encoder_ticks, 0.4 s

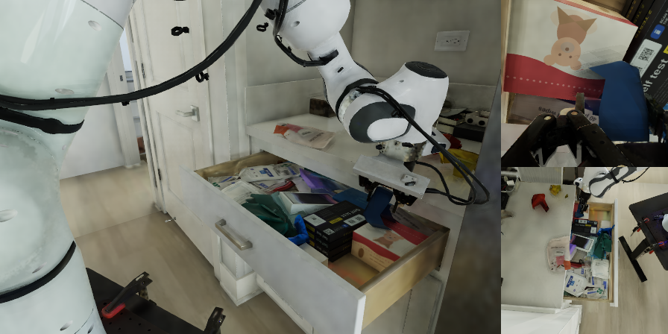R joints -32 30 0 -107 29 147 -46, 604 -329 -55, 32 12 -94, 15 97 18, 58. Camera -122 -368 316, 81 45 -38, 48 -88 -3
1685,2394,2052,828,2374,3725,1525,58

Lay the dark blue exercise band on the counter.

1684,2399,2055,834,2379,3734,1526,18
